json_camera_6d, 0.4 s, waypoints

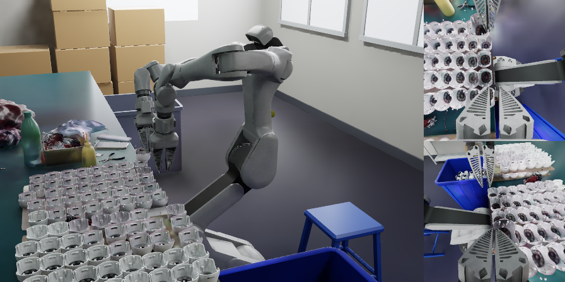R -265 45 1968, 13 97 -21, -98 8 -20, 3. L -187 107 1789, -7 84 54, 96 -10 27, 23. Base. Camera 847, 0 -94 -34
{"right": {"position": [-0.265, 0.045, 1.968], "rotation": [0.172, -0.233, -0.957, -0.977, 0.084, -0.196], "gripper": 0.003}, "left": {"position": [-0.187, 0.107, 1.789], "rotation": [-0.283, -0.536, 0.796, 0.957, -0.098, 0.274], "gripper": 0.023}, "base": [0.000, 0.000, 0.000]}

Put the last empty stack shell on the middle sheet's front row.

{"right": {"position": [-0.206, 0.077, 1.851], "rotation": [0.198, -0.250, -0.948, -0.969, 0.095, -0.228], "gripper": 0.000}, "left": {"position": [-0.137, 0.141, 1.666], "rotation": [-0.249, -0.541, 0.804, 0.967, -0.087, 0.241], "gripper": 0.024}, "base": [0.000, 0.000, 0.000]}
